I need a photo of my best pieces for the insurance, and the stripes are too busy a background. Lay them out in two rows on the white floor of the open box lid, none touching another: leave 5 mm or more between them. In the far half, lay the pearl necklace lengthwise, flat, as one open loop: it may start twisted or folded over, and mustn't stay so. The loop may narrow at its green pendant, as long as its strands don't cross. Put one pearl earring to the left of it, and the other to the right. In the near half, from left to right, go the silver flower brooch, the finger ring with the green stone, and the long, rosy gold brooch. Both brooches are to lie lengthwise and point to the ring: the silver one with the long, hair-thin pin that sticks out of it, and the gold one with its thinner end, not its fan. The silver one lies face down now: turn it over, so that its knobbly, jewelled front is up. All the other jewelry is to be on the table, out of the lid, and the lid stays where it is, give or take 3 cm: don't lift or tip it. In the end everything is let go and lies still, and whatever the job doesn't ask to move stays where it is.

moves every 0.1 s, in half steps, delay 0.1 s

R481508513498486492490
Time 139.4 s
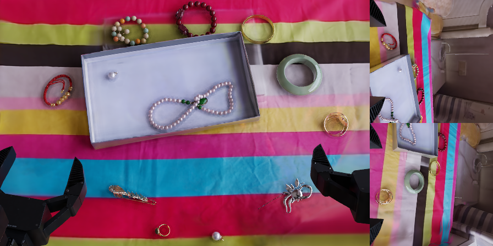C570 R564677305490559580599499514095e587665189 L453679303518529594598499481095e432653160

R463516526495472484490
R454518534495466480481
R454518536497466478485e583478588
R454520536497466478480e581468594
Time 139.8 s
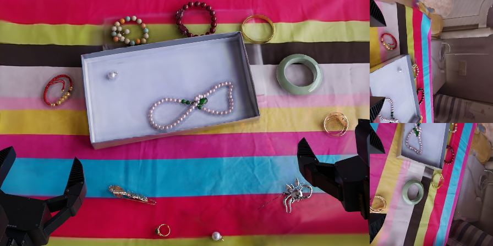C570 R557680309482563575594490532081e596664198 L453679303518529594598499481095e432653160

R456522534495466478486
R454520532495466480481
R452518533495466480486
R456518536495466478481e542446606
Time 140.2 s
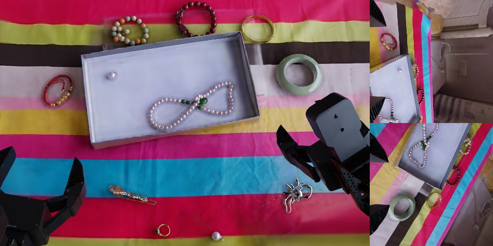C570 R546685316473570566580477556057e609656220 L453679303518529594598499481095e432653160

R456520536495466478486e536438608
R460520536495466478481
R456520532495466478486
R460516534497466478482
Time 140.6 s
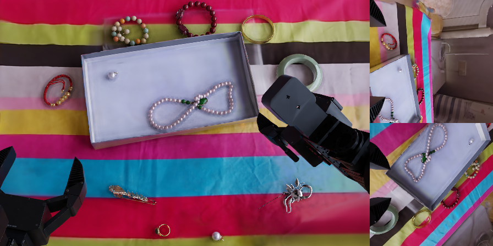C570 R537689323469577556559470574037e614645239 L453679303518529594598499481095e432653160

R460518532497466478488
R469516530497466478488
R471514526495466478493
R479510523497468478494
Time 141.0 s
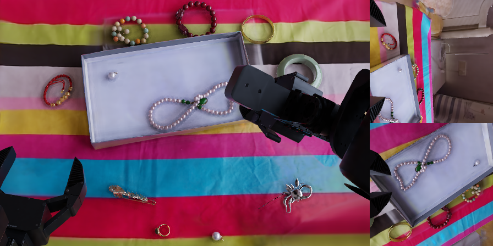C570 R530692327467582547538466586024e612636253 L453679303518529594598499481095e432653160

R481508521497468478500
R485508517497466478500
R487508517497466478500
R489508517497466478500
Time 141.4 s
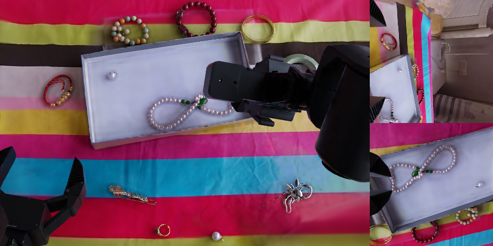C570 R526694331470589535507466594020e608624265 L453679303518529594598499481095e432653160

R487508517497468478500
R489508517497468478500
R487508517497466478500
R489506519497468478500
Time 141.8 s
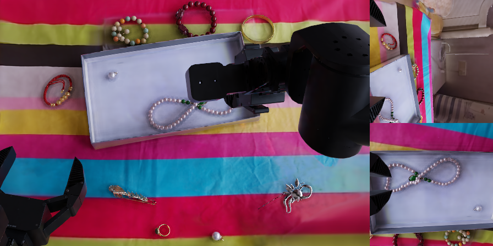C570 R522696333476594525479470593020e602616273 L453679303518529594598499481095e432653160

R489506519497468478500
R489506519497468478500
R489508519497468478500
R493514516497478486500
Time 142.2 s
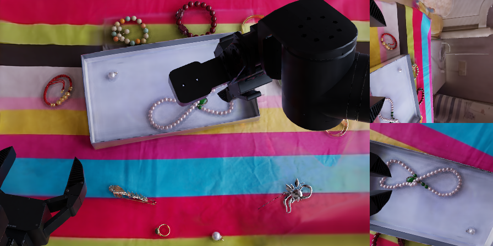C570 R519697335485597517454478586020e595611278 L453679303518529594598499481095e432653160

R499518512500488492500
R504520508500494494500
R498516502500494494500
R500514502500494496500
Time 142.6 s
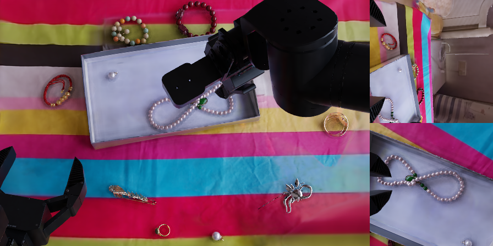C570 R518700337488598515447481583020e590610280 L453679303518529594598499481095e432653160

R498516500500494496500
R500516502500496496500
R498516500498494496500
R502510502
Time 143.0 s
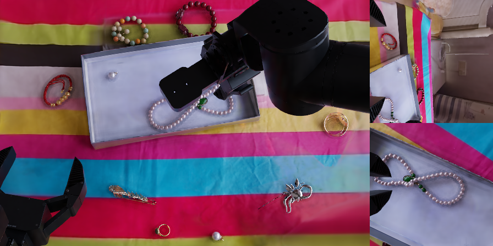C570 R517703337490598514444482581020e588611281 L453679303518529594598499481095e432653160

R502506502
hold
hold
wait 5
R500504500
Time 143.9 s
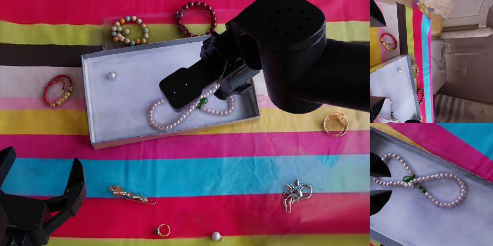C570 R518704337490599514443483580020e587611281 L453679303518529594598499481095e432653160

R498508502500498500500
R496512504500496500500
R496512506500496500500
R496510506
R498510504
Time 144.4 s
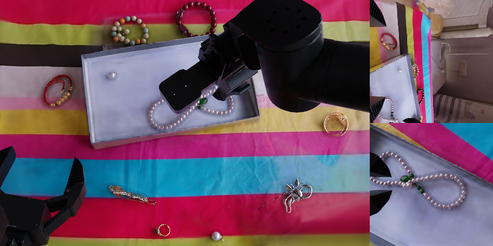C570 R517706338490599513441483579020e586612281 L453679303518529594598499481095e432653160

R498512502
R500512502
R500512502
R500512502
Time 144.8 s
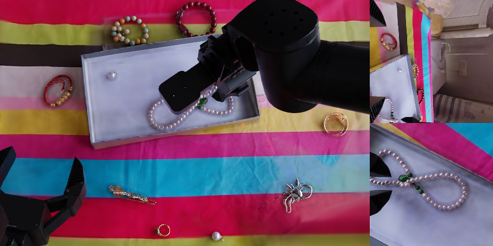C570 R517708338490599513441483579020e585614281 L453679303518529594598499481095e432653160

R500512500
R500510500
R500510500
R498510500
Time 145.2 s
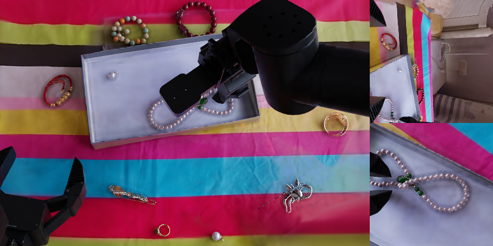C570 R517710338490599513441483579020e585615281 L453679303518529594598499481095e432653160

R498510500
R500500500
R500500500
R500498500
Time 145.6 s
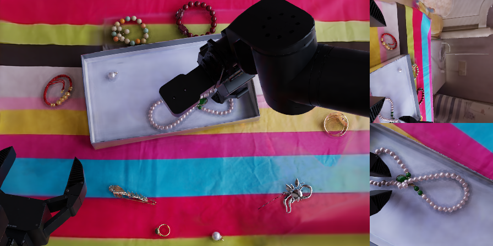C570 R517711339490599514441483579020e584615281 L453679303518529594598499481095e432653160

hold
R500500498500500500490
R500500498500498502490
R500500500500498502483
R502500500500500500488
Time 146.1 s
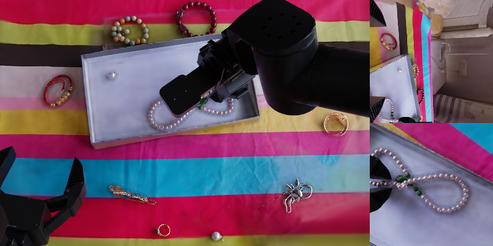C570 R517711338490599513440483578006e585615281 L453679303518529594598499481095e432653160

R500500500500500500495
hold
hold
hold
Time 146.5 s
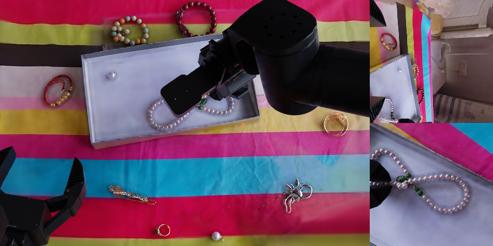C570 R517711338490599513441483579004e585615281 L453679303518529594598499481095e432653160

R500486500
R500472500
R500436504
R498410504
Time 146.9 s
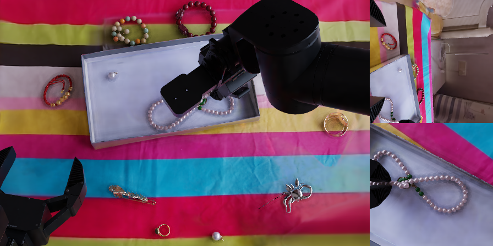C570 R518706338490599513440484578004e587612281 L453679303518529594598499481095e432653160

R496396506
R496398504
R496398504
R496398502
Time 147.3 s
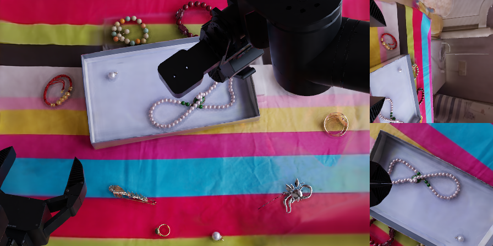C570 R517686338490599513440484578000e590604281 L453679303518529594598499481095e432653160

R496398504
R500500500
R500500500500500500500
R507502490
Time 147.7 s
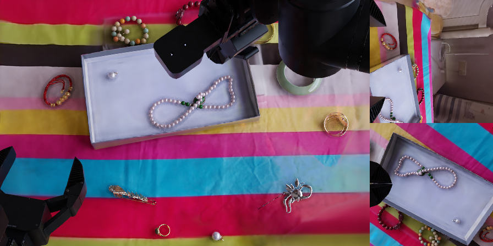C570 R518680337491599512440485579000e592599281 L453679303518529594598499481095e432653160

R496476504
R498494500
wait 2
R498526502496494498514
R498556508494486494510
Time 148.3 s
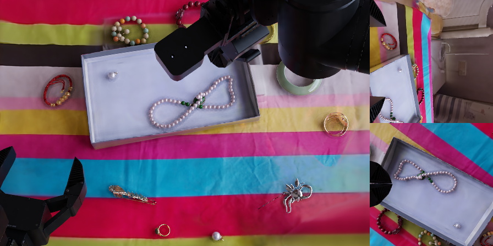C570 R517678338490599512438484577001e590600281 L453679303518529594598499481095e432653160

R502564506494488494509
R504566508494488494512
R503568512494486494511
R502564508494488494508
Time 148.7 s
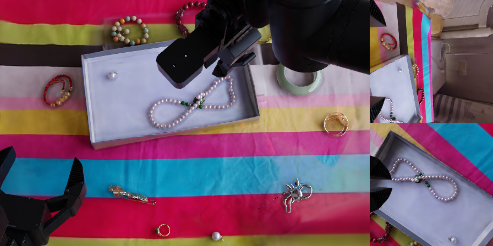C570 R516691339493600506430491571017e585604282 L453679303518529594598499481095e432653160

R504554506498496496500
R504546504
R504542500
R502526500
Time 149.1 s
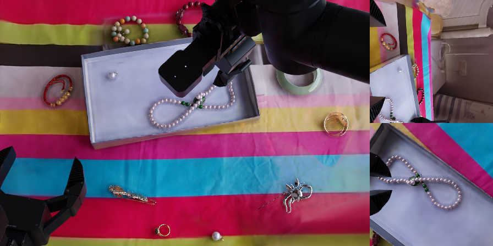C570 R517699340494600505428492569019e582609283 L453679303518529594598499481095e432653160

R502522500
R500522502
R502522500
R502518500
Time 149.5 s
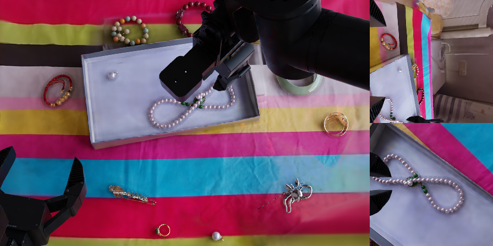C570 R517704340494600505428493569019e580611283 L453679303518529594598499481095e432653160

R502518500
R502518500
R502518500
R502516500
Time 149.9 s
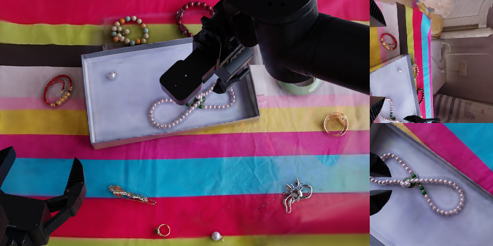C570 R517706340494600505429492570019e580612283 L453679303518529594598499481095e432653160

R500510500
R500506500
hold
hold
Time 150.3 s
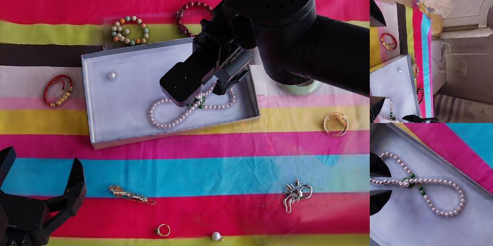C570 R517707340494600505428493569019e579613283 L453679303518529594598499481095e432653160

hold
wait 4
R502504500500498498500
R502510500500496498500
R502512500
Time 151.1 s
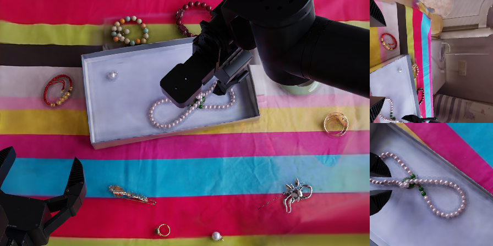C570 R517708340495600505427493568019e579614283 L453679303518529594598499481095e432653160

R504510500500498500500
R502508500
R502508500
R502508502
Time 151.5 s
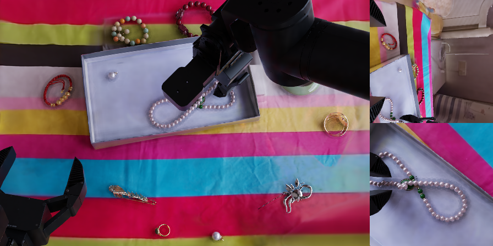C570 R517710340495600505427493568019e578614283 L453679303518529594598499481095e432653160

R500506500
R500506500
R500508500
R500500500
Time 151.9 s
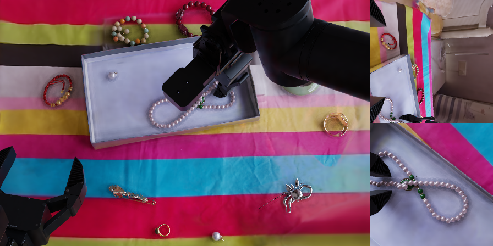C570 R517711340495600505427493567021e578615283 L453679303518529594598499481095e432653160

hold
hold
hold
R500502500500500500480
R500502500500500500480
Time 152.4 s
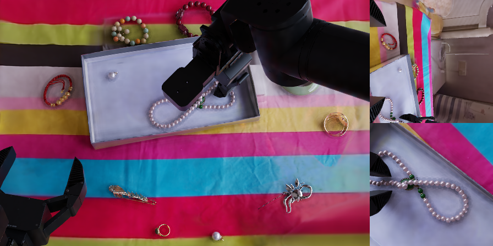C570 R517711340495600505427493568015e578615283 L453679303518529594598499481095e432653160

R498492500500500500486
R500482500
R500456500
R498434504
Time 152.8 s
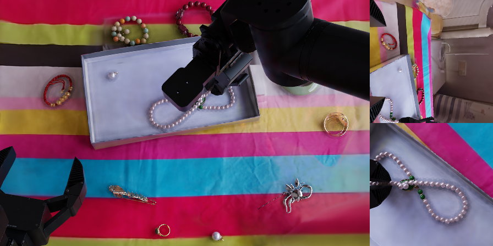C570 R518708340496600504426494567004e579613283 L453679303518529594598499481095e432653160

R494424504
R494426502
R496426504
R496426504
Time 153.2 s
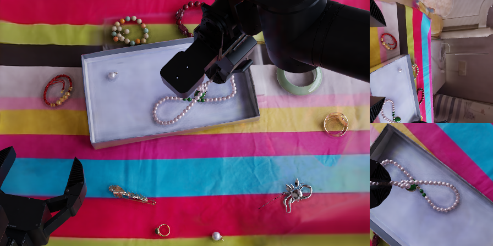C570 R518695340496600505426494567004e583607283 L453679303518529594598499481095e432653160

R496410502
R496394502e520464497
R494384504e518462497
R494386506
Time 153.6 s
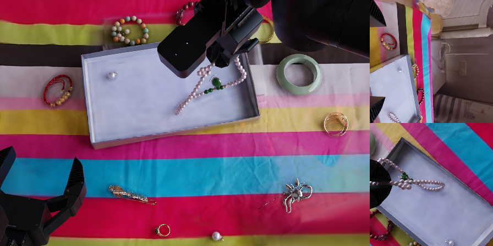C570 R518676340496600504427494568004e585600283 L453679303518529594598499481095e432653160

R494428504
R496470502
R500496496
R500496498
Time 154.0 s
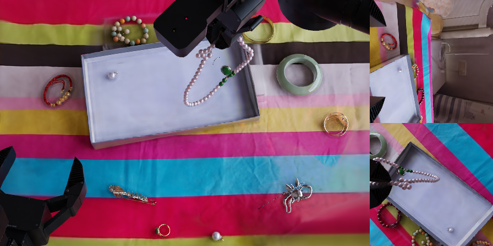C570 R517668341496600505426493567004e587596283 L453679303518529594598499481095e432653160

R500496498
R500496498
R500496500
hold
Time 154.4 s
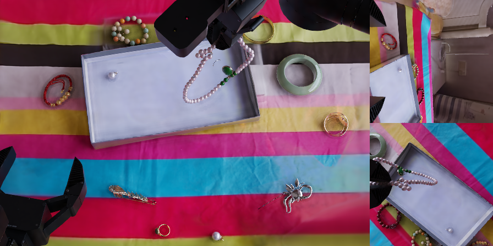C570 R517668340495600505427493568004e587596283 L453679303518529594598499481095e432653160

hold
hold
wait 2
R473502515506514506497
R447504529513528509497
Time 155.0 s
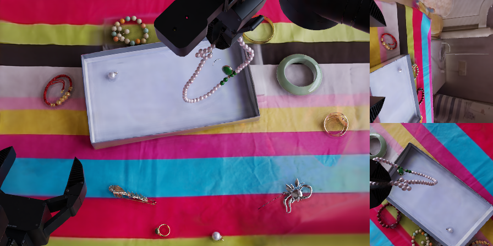C570 R516667342494600507430491571004e585596283 L453679303518529594598499481095e432653160

R453508516508518508497
R461508512508516506497
R465508522512522507497
R459508516512518505497
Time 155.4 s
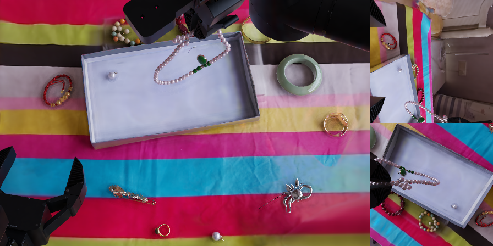C570 R507668347490598516443481580004e581598284 L453679303518529594598499481095e432653160

R471508514510518505497
R473504511510518507497
R478504509508516506497
R482504507506512504497
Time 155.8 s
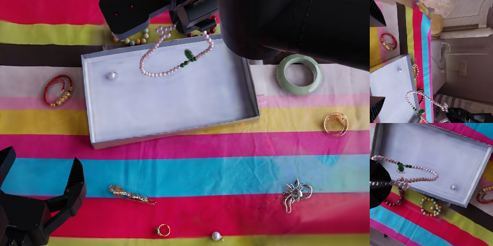C570 R502668349489597523455474585004e577600285 L453679303518529594598499481095e432653160

R486506507508512504497
R486506507508514504497
R484506503508512506497
R484504505508512506497
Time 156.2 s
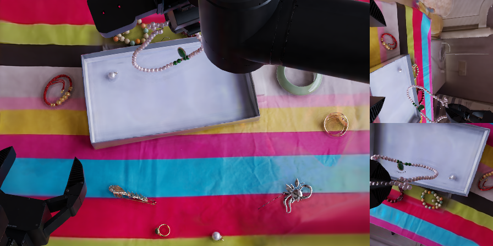C570 R499669351488595530464468588004e574602285 L453679303518529594598499481095e432653160

R488506505506512504497
R492504502504506502497
R496502500
hold
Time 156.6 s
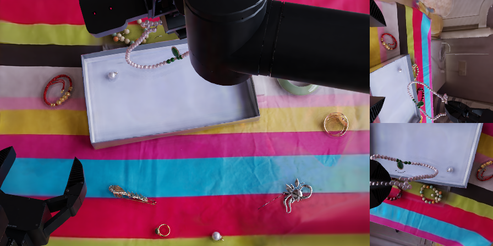C570 R498669351488594532470466589004e573604285 L453679303518529594598499481095e432653160

hold
hold
hold
hold
hold
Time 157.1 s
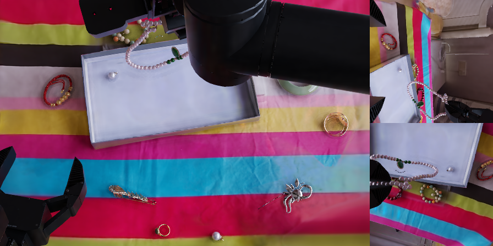C570 R498670351488594533470465589004e573605285 L453679303518529594598499481095e432653160

hold
R502518494
R501536488
R505548484
R507548484
R512546493
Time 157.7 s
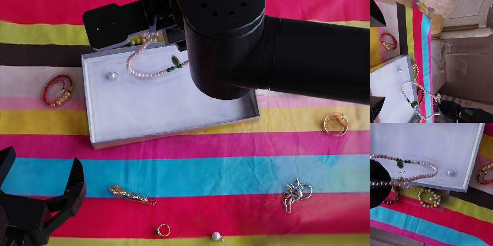C570 R498677349488593533470465589004e574608285 L453679303518529594598499481095e432653160

R514546501500500496497
R521546511
R521544513500500496497
R521544513
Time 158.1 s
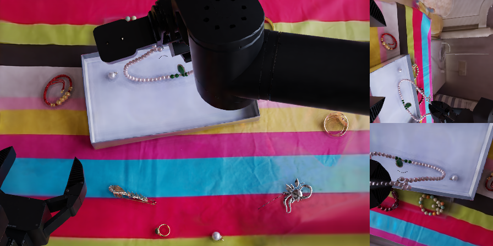C570 R501685350489594534469465588004e574612284 L453679303518529594598499481095e432653160

R523544515500500496497
R523544513
R521542513500502494497
R519542513
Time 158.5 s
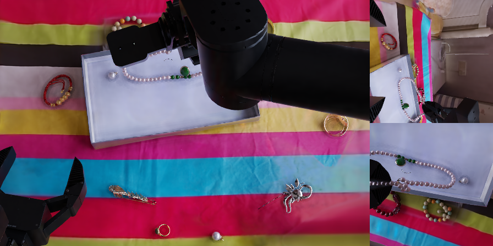C570 R505693353492594534469465588004e574616283 L453679303518529594598499481095e432653160

R515542511
R519542511500500496497
R516540509
R512538507
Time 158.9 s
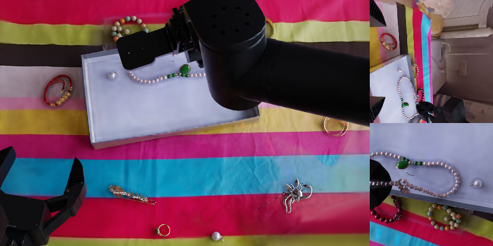C570 R507700355493594534468466588004e573619283 L453679303518529594598499481095e432653160

R512536505
R510532501
R510530501500500496497
R508528500
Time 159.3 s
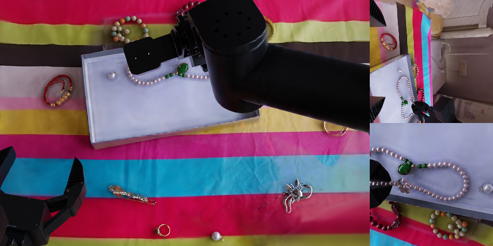C570 R509706357494594534468466588004e572621282 L453679303518529594598499481095e432653160

R504526496
R504516496498500500515
R502508498498500500515
R502502500500500500513
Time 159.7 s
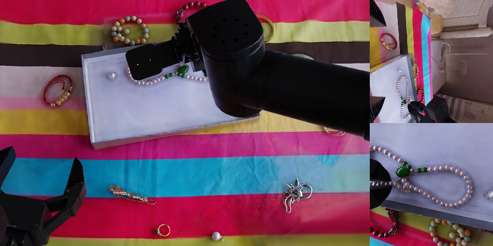C570 R510709356495594534467466588013e571623281 L453679303518529594598499481095e432653160

R502502498500500500506
hold
hold
hold
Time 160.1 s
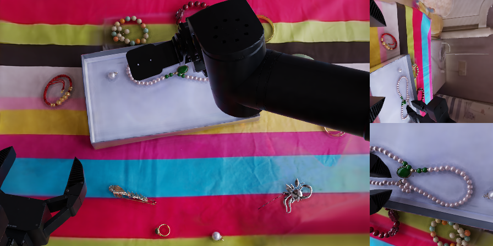C570 R510709356495594534467466588018e572622281 L453679303518529594598499481095e432653160

hold
R502486494
R501472488
R500434494e522478505
R498408500e522464507
R494430508
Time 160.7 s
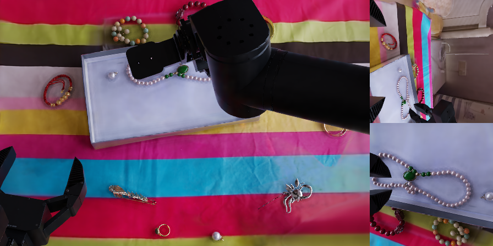C570 R511700354495594533467467589018e574620282 L453679303518529594598499481095e432653160

R494470506
hold
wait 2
R487500473496508500505 L476500499
R475502445492516502505 L450500501
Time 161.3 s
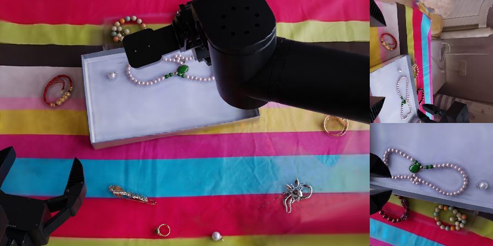C570 R511696354496594534470467589019e575618282 L452678303519529594598498481095e431652160

R458504430488514507500 L436502499e448480501
R462506430488514507506 L436502499e440476501
R464504430488516507505 L438504499
R462506428488516505500 L440502499
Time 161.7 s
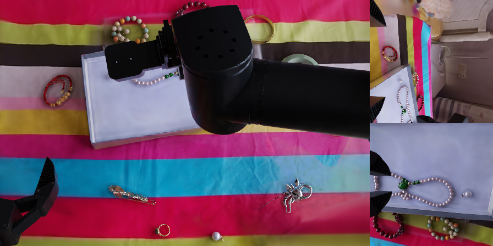C570 R504696340497596528482472594025e571620282 L440678303519529594598498481095e424649160

R462506430488516505506 L462500500
R462506428488516507505 L486502499e474488501
R464506430488516507500 Le474488501
R464506430488516507500 L502504498
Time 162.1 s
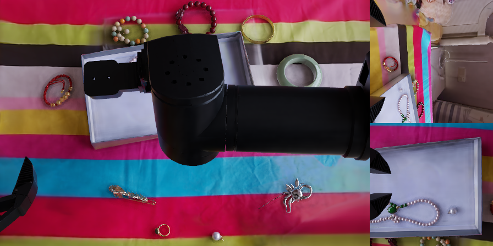C570 R499697329497598522494478597030e567624281 L435678303518529594598499482095e421648161

R462506432484510509500
R474506457488502507500
R491502486
R498502496
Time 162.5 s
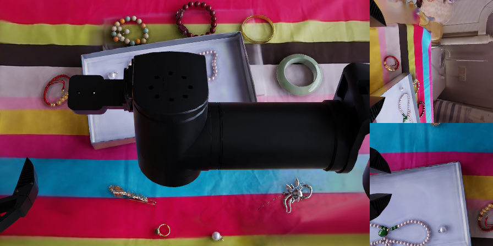C570 R494697319494599515500485599030e563627280 L435678303518529594598499481095e420647161

R498502496
R498502496
R498502496
R498502496
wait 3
